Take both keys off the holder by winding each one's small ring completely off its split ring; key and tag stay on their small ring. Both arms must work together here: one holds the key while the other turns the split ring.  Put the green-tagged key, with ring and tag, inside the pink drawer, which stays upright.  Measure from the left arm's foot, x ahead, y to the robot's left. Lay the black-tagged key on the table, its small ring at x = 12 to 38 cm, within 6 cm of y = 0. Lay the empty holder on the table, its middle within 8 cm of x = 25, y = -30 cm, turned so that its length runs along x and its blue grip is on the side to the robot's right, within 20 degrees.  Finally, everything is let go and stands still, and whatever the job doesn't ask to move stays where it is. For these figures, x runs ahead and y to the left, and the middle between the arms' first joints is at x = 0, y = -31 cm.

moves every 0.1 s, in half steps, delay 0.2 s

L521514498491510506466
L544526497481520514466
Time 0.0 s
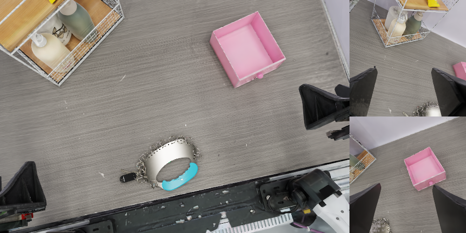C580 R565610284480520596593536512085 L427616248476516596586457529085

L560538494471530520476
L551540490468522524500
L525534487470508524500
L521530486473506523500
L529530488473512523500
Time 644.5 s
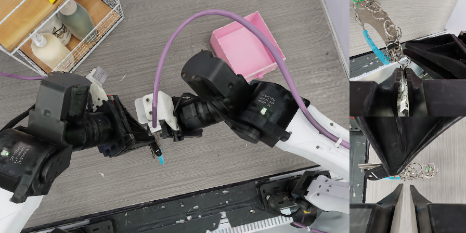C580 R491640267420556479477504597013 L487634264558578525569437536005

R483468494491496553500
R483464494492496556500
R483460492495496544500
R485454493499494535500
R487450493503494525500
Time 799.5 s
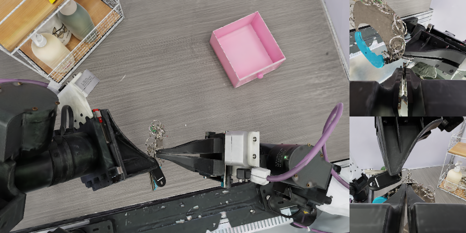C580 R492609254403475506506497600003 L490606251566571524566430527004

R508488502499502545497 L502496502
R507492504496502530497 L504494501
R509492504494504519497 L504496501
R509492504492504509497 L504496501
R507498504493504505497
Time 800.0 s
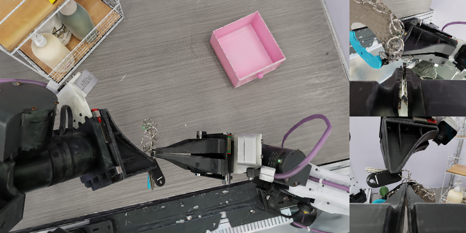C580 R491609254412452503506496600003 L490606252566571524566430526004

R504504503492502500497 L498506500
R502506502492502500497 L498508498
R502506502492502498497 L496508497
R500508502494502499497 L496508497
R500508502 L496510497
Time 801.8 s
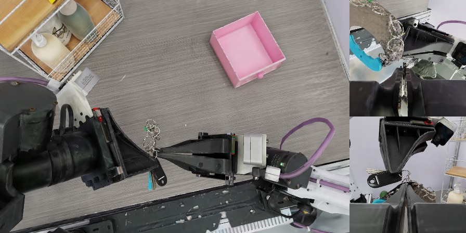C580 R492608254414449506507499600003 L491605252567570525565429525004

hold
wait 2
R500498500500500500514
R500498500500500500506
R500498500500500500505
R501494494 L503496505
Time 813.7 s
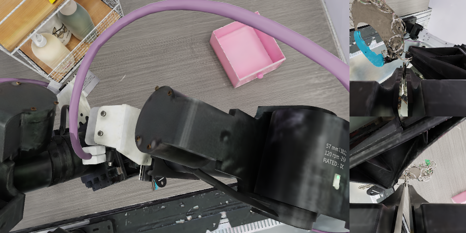C580 R493608255440580506511501599009 L490606251567570524565429526004

R500492502
R498494502
R496498501
R495498503
R495498503
R495500503500502500506
R497498504500502500506
R497500504
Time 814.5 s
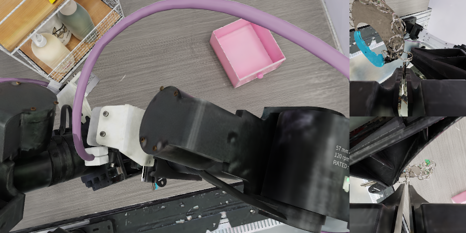C580 R493607255439579506511501599009 L490606251567570524565429526004

R497498504
R497498505
R497498505
R497504505
R499510504
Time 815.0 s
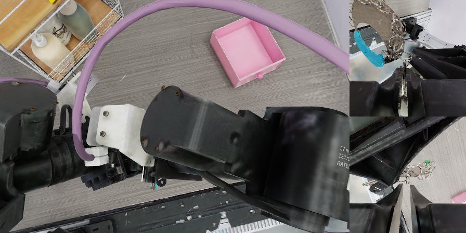C580 R493606255438578506511501599014 L490606251567570524566429526004

R499510504
R499510504
R499510504
R502506500
R504502499
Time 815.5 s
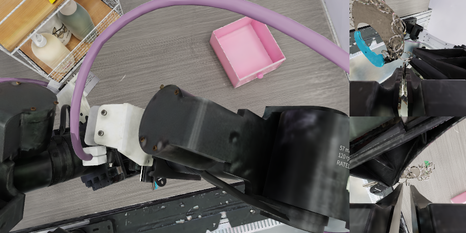C580 R493606255438578506511501599014 L490606251567570524566429526004

R504502499
R504502499
R504502499
R504502499
hold
hold
R502502498
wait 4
R502500498500500500485
R502500498500500500485
R502500498500500500492
hold
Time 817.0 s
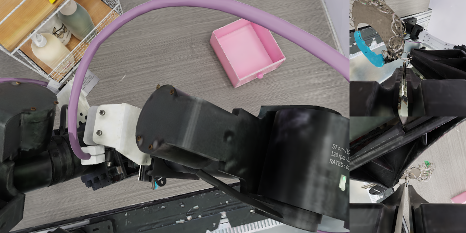C580 R492607255439579506511501599008 L490606252567571524566429526004

hold
hold
hold
hold
hold
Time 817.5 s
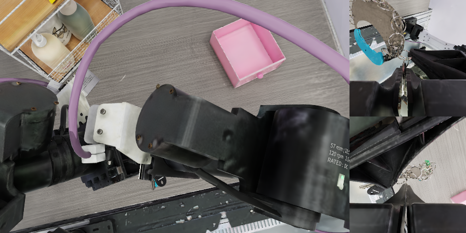C580 R493607256439579507511500599002 L490606251567571524566429526004

hold
hold
hold
hold
hold
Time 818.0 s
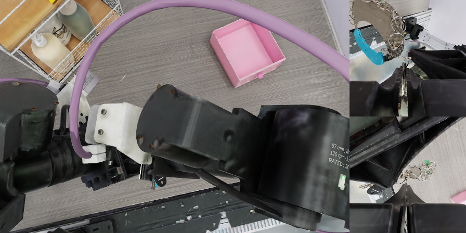C580 R493607255439579507511500599002 L490606251567571524566429526004

hold
hold
hold
hold
hold
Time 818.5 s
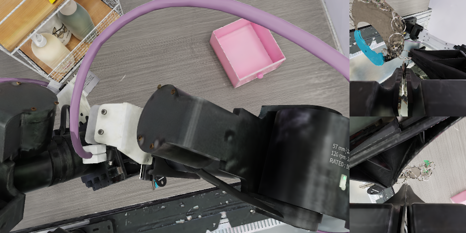C580 R493607255439579507511500599002 L490606251567570524566429526004

hold
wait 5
R500500500500500508499
R500500500500500518499
R500500500502500527499
R496498497501498533499
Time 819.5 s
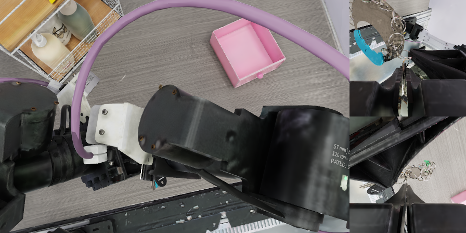C580 R493607255438578507511500599002 L490606251567570524565429526004

R490498500502498537499
R484500501502498541499 L498502502
R483500503503500544499 L497502504
R483498503503500546499 L497502504
R485496503502500547499 L497502504
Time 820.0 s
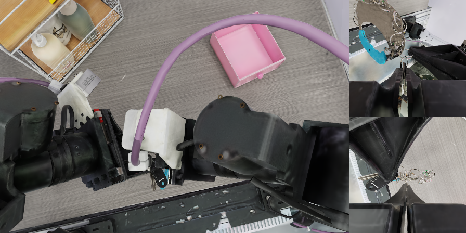C580 R495608255423563508511501599002 L491605251568570523565429525004

R485496505502500547499 L497502504
R483494505504500550499 L498502502
R482494506503502552499 L498502502
R482494506503502554499 L498502502
R482492506503502554499
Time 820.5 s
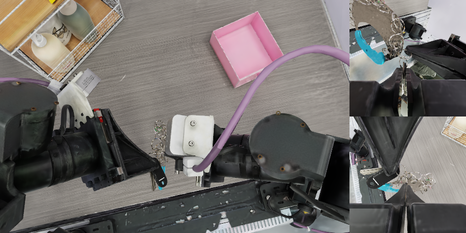C580 R495609254409541508510502599002 L491605251567570524565429525004

R484490507503502554499
R484490509503500554499
R486488507503500554499
R486486507505500554499
R488484508505502554499
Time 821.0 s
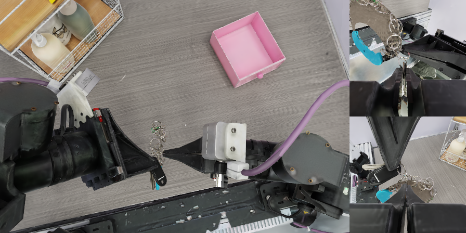C580 R495610254401508509509503600002 L490606252567570524566429526004

R488484508505502554499
R490482508503502554499 L503498496
R490480508503502552499 L502498498
R492480507504502550499 L502498498
R496478507504504550499 L502496498
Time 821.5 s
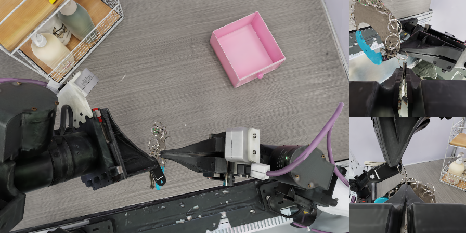C580 R493612254403479508508503600002 L490606252566571525566430526004

R500478510502506547499 L505496497
R504476511501506545499 L505496497
R504478509501506533499 L505496497
R507478508499508524499 L502496498
R507478508499508516499 L502496498
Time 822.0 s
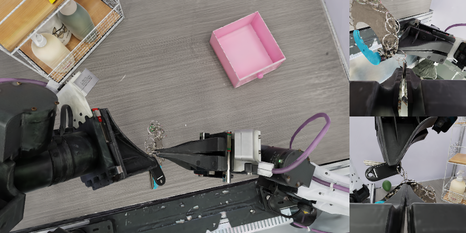C580 R492612255410458506506502600002 L490606252566571525566430526004

R504482509497508514499
R502486509498506512499
R502488509496506509499
R502490509496506507499 L498504500
R503490507497506505499 L498504498
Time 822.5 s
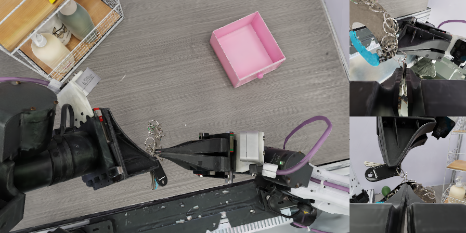C580 R492610255412453507506502600002 L491605252568570524565428525004

R503492507499504506499 L496504497
R503492507 L496504499
R501492506 L496504497
R503494505 L496504497
R503494505 L498504498
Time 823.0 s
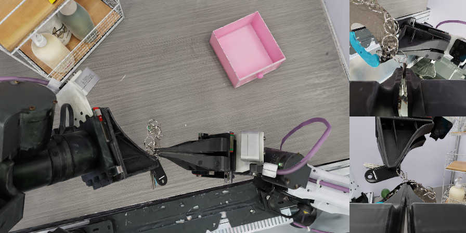C580 R492610255413451508508503600002 L491605252568570524565428525004

R501494504 L498504498
R501494504 L498504498
R502494502 L498504498
R502494502 L498504498
R500496500 L499502496
R500496498 L499502496
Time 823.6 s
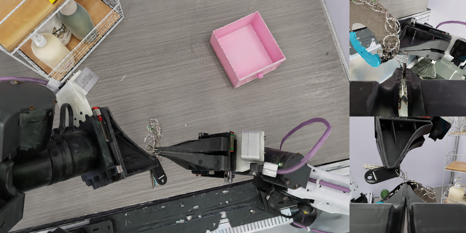C580 R492610255414451509508504600002 L491605252567570525565428525004

R498498498 L499502496
hold
hold
hold
hold
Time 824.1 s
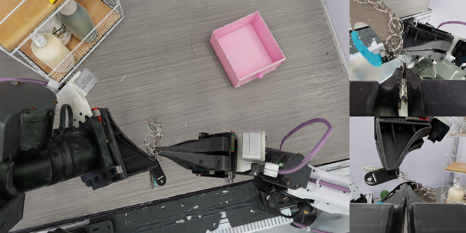C580 R492610255414450509509504600002 L490606252567571524566429526004

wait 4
L500498500501502494497
L498498500501502488497
L498498500500502482497
L496500499499502477497
L498500502497502475497
L501498504499502473497
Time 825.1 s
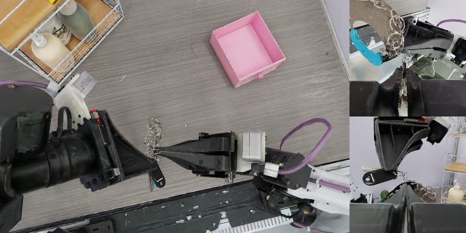C580 R492610255414450509508504600002 L490606251569568524563427526004

L501498504499502473497
L503496507500502471497
L501496506500502471497
L501496506498502471497
L503494507501502478497
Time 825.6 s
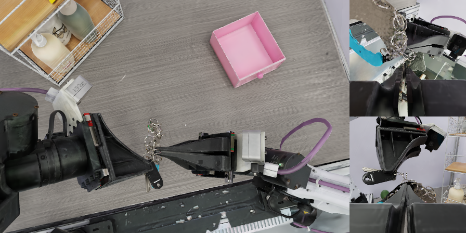C580 R492610255414450509508504600002 L489607250577559523553420527004

L503492505501502484497
L503490505502502488497
L501492504502500492497
L501494504501500494497
L501496504499500494497
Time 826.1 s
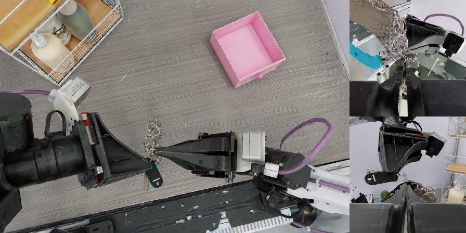C580 R492609255414450509508503600002 L489607251582552523546416528004

L501498504
hold
hold
hold
hold
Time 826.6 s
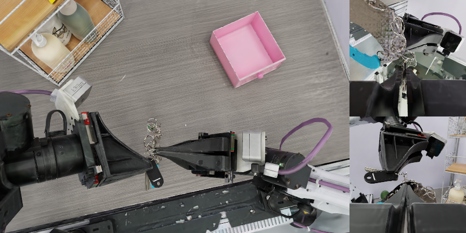C580 R492609255414450509508503600002 L489607251584550522544415528004

L498500500502500498497
L498502498503500496497
L498504498502500492497
L498506498500500490497
L498506500499500485497
L500506502497500485497
L500506502497502485497
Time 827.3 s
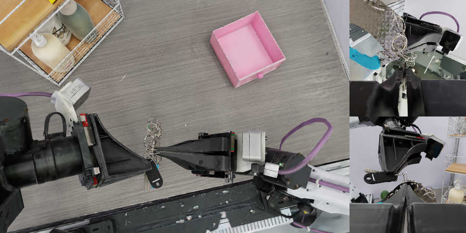C580 R492609255414450509508503600002 L489607251586546523540413527004

L502504500497502483497
L502502500498502489497
L500502500499500494497
hold
hold
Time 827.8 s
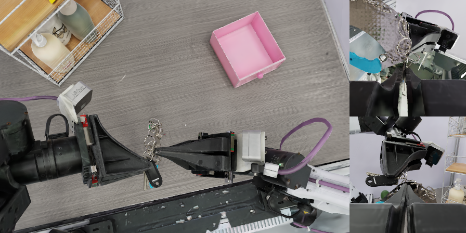C580 R492609255414450509508503600002 L489609251589539522532410529004

hold
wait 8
L502502500499500496497
L502504498499500494497
L502506498500500490497
L502506498498500489497
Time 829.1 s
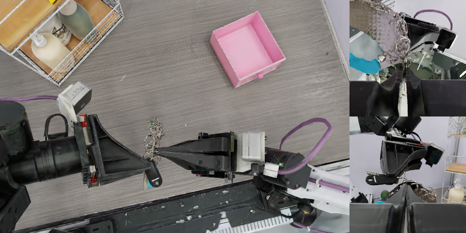C580 R492609255414450509508503600002 L489609251590538522531409528004

L502506498496502489497
L504506499496502489497
L504506499495502493497
L504506499497502495497
L502504500
